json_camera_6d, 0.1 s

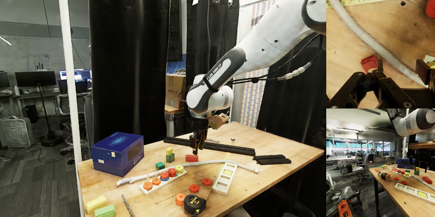R 162 194 801, 0 96 27, -60 22 -77, 50. Camera 482, -2 -97 -25
{"arm": {"position": [0.162, 0.194, 0.801], "rotation": [0.802, 0.164, -0.574, -0.597, 0.217, -0.772], "gripper": 0.050}}

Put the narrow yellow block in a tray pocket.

{"arm": {"position": [0.126, 0.186, 0.818], "rotation": [0.774, 0.138, -0.619, -0.633, 0.208, -0.746], "gripper": 0.049}}
